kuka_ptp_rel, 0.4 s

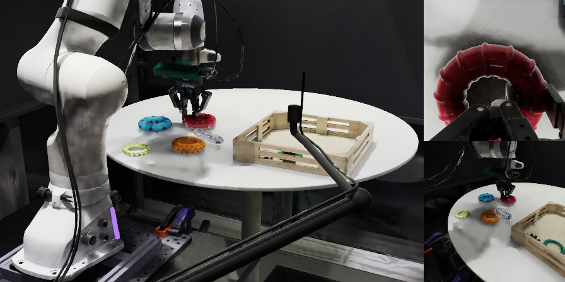R joints -15 28 24 -114 -18 137 20, 604 81 16, 0 0 -100, 0 100 0, 29. Camera -813 -697 503, 85 42 -32, 45 -89 0

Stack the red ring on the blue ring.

PTP_REL {A1 -0.95, A2 -1.77, A3 1.15, A4 0.18, A5 1.64, A6 -2.06, A7 -1.67}
GRIP(0.1)
